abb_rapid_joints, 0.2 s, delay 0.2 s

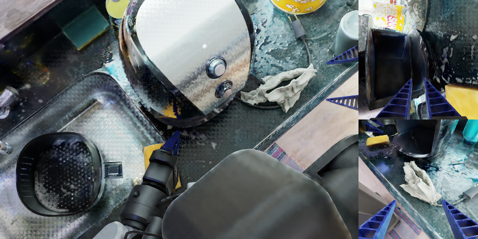R joints 12 -121 76 -100 -44 -73 -81, 149 -437 107, 58 58 -57, 71 -70 0, 86. L joints -29 48 -66 -136 -2 37 129, 269 -87 85, 40 -82 -41, -36 27 -89, 24. Camera 138 17 1013, 17 -14 -98, -63 -77 0
T_ROB_R: MoveAbsJ [12.2,-120.6,75.8,-99.9,-44.4,-72.8,-81.4], vmax, fine, tool0;
T_ROB_R: g_MoveTo 86.4;
T_ROB_L: MoveAbsJ [-29.2,47.7,-66.0,-136.1,-2.4,37.1,128.7], vmax, fine, tool0;
T_ROB_L: g_MoveTo 24.3;

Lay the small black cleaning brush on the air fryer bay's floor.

Stop;
